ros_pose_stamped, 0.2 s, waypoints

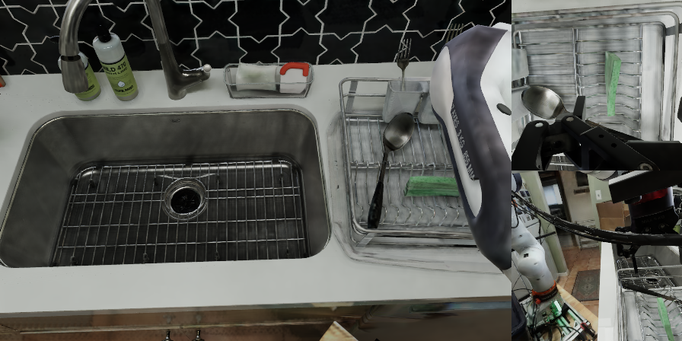R 115 -553 255, -4 -21 -98, -59 79 -14, 88. Camera 138 -32 778, 37 -38 -85, -74 -67 -2
pose: {position: {x: 0.1153, y: -0.5528, z: 0.2548}, orientation: {x: 0.309, y: -0.945, z: 0.094, w: 0.052}}
gripper: {position: 0.0878}

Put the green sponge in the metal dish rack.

pose: {position: {x: 0.1166, y: -0.5546, z: 0.2574}, orientation: {x: 0.314, y: -0.943, z: 0.090, w: 0.059}}
